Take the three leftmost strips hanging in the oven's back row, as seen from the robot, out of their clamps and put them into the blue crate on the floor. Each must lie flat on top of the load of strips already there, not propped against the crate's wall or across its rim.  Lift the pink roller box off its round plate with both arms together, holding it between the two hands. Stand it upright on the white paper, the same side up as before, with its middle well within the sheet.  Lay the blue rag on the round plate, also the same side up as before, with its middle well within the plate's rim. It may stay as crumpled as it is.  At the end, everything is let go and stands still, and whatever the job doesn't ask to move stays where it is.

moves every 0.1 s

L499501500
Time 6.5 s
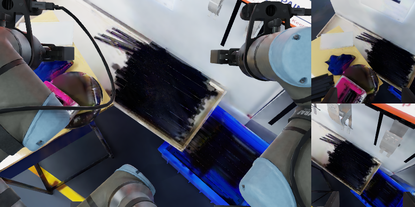C570 R547658331500588548600501498088 L440656333501587549600501496088

L496505500499502500500
L492511500498503500500
L488518500497505500500
L485523500496507499500
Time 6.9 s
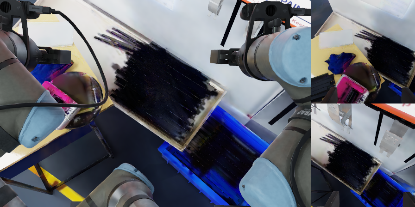C570 R547658331500588548600501498088 L437660333503589546600500492088

L481528499495509499500
L479532498495510498500
L477536496496511498500
L476538494496513497500
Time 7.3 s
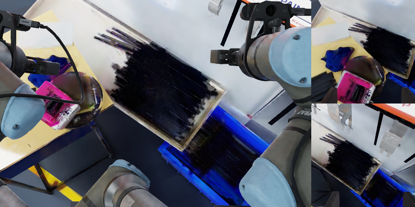C570 R547658331500588548600501498088 L429672331511591540598497479088

L475540492497514496500
L475540490498514495500
L476541488500514494500
L477541486501515494500
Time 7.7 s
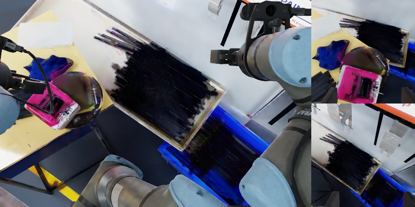C570 R547658331500588548600501498088 L421687327524590535592491462088

L479540485502515493500
L481538484504514493500
L483537483506513492500
L485535483508512493500
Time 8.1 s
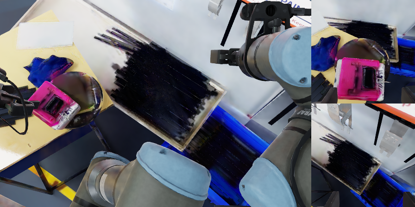C570 R547658331500588548600501498088 L414701321538586535582486445088

L486532483509512493500
L489529484510511494500
L490526485511510494500
L492524486512508495500
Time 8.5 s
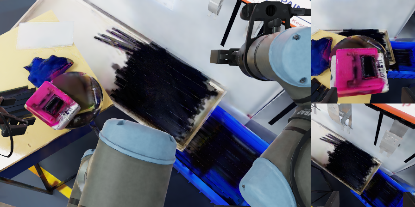C570 R547658331500588548600501498088 L410711315549577540573489433088

L493520487512506496500
L495518488511505497500
L496514490510505497500
L497512492509504498500
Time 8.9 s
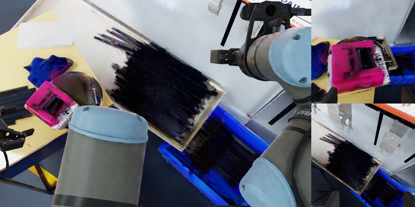C570 R547658331500588548600501498088 L408717311555569547568496427088

L498509494507503498500
L499507496505501499500
L499504498503501499500
L499502499
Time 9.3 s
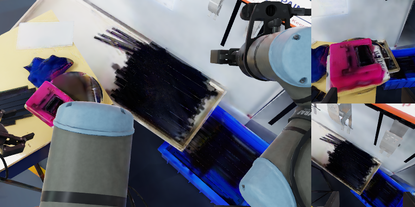C570 R547658331500588548600501498088 L408720310556566550566500425088

hold
hold
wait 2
R495502502500498500500
R480507507498493500500
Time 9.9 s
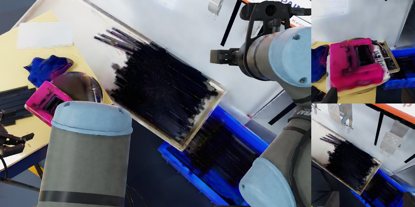C570 R546658332500588548600501499088 L408720310557566550566500425088

R459515513497486501500
R440523519495479501500
R427529521496473502500
R419535521496469502500
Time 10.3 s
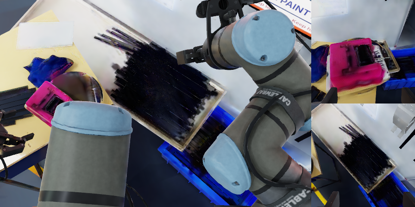C570 R524666338486590541596503526088 L408720310557566550566500425088

R415538519497467503500
R418540516498467503500
R425538512499469504500
R437534507500473504500
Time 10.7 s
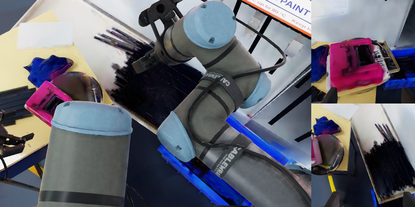C570 R495680342467590530578508562088 L408720310557566550566500425088

R452527504500479503500
R470518502500487502500
R486508501500494501500
R496501500
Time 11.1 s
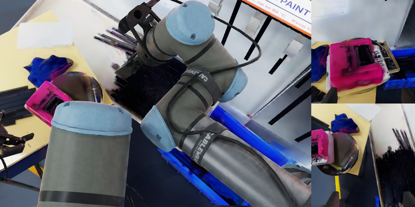C570 R485686343461589524567510573088 L408720310557566550566500425088

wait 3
R495502501500499501500
R483507504500494502500
R465515508501486504500
R450523512502479506500
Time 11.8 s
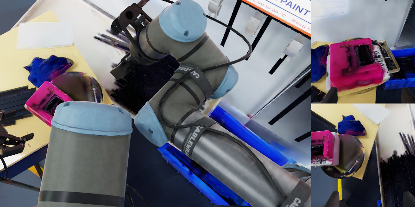C570 R477689344456587520558511580088 L408720310557566550566500425088

R439531515503474508500
R434537515504471510500
R433542514505468512500
R437544512507468513500
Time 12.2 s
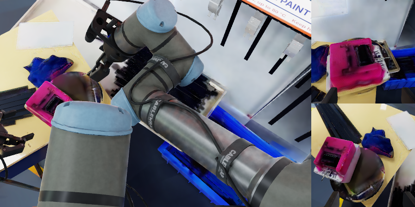C570 R453702348440580504523512597088 L408720310557566550566500425088

R444546509508470514500
R453544506509474514500
R463539503508478512500
R473530502507483510500
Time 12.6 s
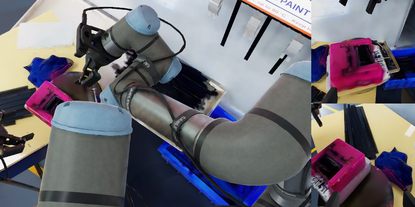C570 R437717350428569490489503599088 L408720310557566550566500425088

R484520500504489506500
R494510501502495503500
R499503501
hold
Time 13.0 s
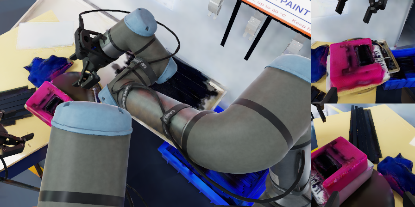C570 R434721350426566487482500598088 L408720310557566550566500425088

hold
hold
R497505497500500500460 L501505502500500500460
R495509494500500500460 L502511503500500500460
R494512492499500500460 L503514505500500500460
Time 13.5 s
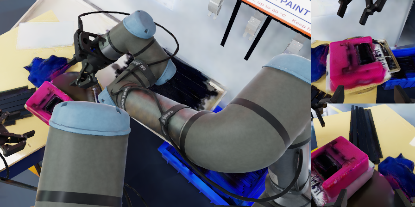C570 R433723349426566487482500598060 L408722310556566550566500425063

R495512493499500500460 L503513504500500500460
R495512493500500500460 L503511505500500500460
R495511492500499500460 L503511504500500500460
R496509494500500500472 L503509504500500500466
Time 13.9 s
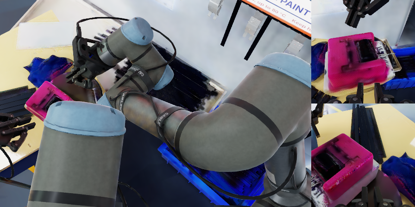C570 R431726346426565486482500598009 L408726312556566550566500425013

R496508495500500500488 L502508503500500500482
R496508495500500500495 L502508503500500500493
R497508495 L502508503
R497507495 L502507503
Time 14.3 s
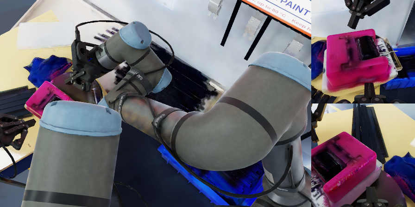C570 R430729345425565486482500598000 L409729313556566550567500425000

R497507495 L502506502
R497507496 L502506502
R499505498 L502504501
R499502497 L503502503
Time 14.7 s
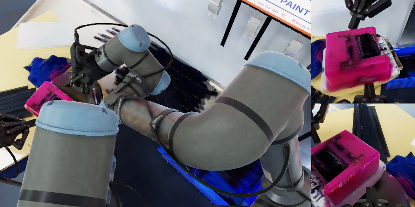C570 R429730344425565486482500598000 L409730313556566550567500425000

R498502496 L503501503
R498501495 L504501504
R498501496 L503501503
R498501497 L504501503
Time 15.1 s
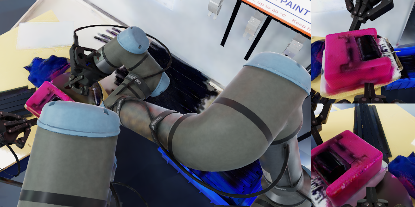C570 R428731343426565486482500598000 L410731314556566550567500425000

R498500497 L503501503
R498500497 L503500503
R499500497 L502500502
R498500498 L502500502
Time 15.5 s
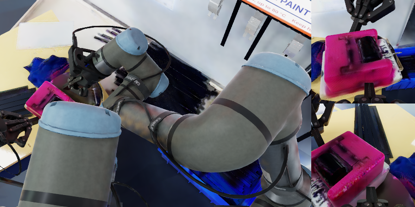C570 R428731342426565486482500598000 L410731315556566550567500425000

R499500498 L502500502
R498500497 L503500503
R498500497 L503501503
R498500497 L503501503
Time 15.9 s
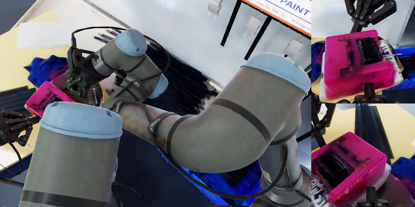C570 R427731341426565486482500598000 L411731316556566550567500425000

R499500497 L503501502
R499500497 L503500502
R498500497 L503500502
R498499498 L502500502
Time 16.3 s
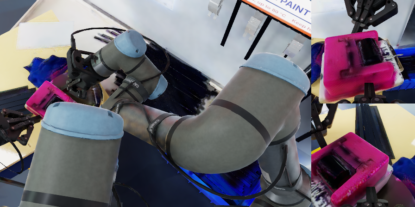C570 R427731340426565486482500598000 L411731316556566550567500425000

R499499498 L501500502
R499499498 L502500501
R499499498 L502500501
R499499498
R499499498
R499499498
R499499498
R499499498
R499499498
R499499498
R499499498
R499499498
R499499498
R499499497
R498499496
R498495496 L502496501
R498492497 L502493501
